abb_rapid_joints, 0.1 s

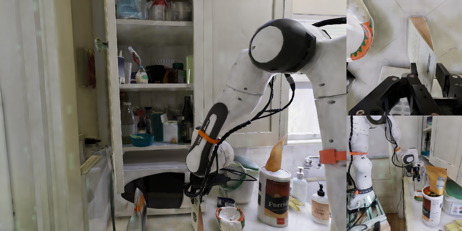R joints 12 10 -14 -144 -2 166 20, 520 -30 134, 20 -7 -98, 34 94 0, 33. Camera -64 460 576, 84 -54 -8, -54 -84 -1
MoveAbsJ [12.1,9.7,-14.4,-143.7,-2.5,166.2,20.0], vmax, fine, tool0;
g_MoveTo 32.6;

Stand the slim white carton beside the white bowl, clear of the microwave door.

MoveAbsJ [12.1,9.7,-14.4,-143.7,-2.5,166.1,20.0], vmax, fine, tool0;
g_MoveTo 28.8;
